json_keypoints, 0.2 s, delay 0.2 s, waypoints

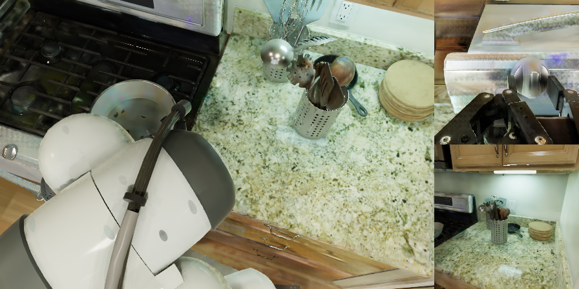R 201 352 37, 28 2 -96, -7 100 0, 40. Camera 43 -2 964, 39 16 -91, 39 -92 0
{"arm": {"points": [168.1, 349.9, 152.7, 203.4, 322.1, 37.4, 199.2, 382.3, 37.4]}}

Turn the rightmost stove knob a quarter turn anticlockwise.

{"arm": {"points": [167.1, 352.0, 151.7, 202.1, 324.4, 36.3, 197.9, 384.6, 36.4]}}
